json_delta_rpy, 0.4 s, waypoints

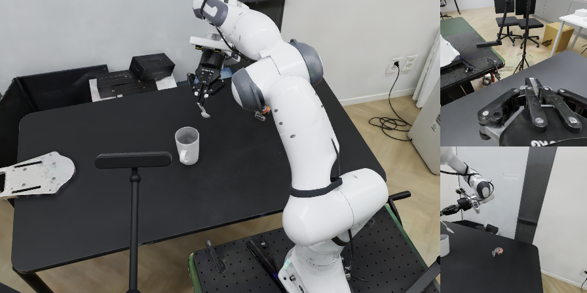R 533 165 294, -75 50 -43, 56 83 -1, 10. Camera -356 381 1183, 60 -19 -77, -30 -95 0

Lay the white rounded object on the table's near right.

{"arm": {"position": {"x": -67.2, "y": -126.0, "z": -37.6}, "rotation": {"roll": -13.5, "pitch": -19.8, "yaw": 15.5}, "grip": 0.01}}
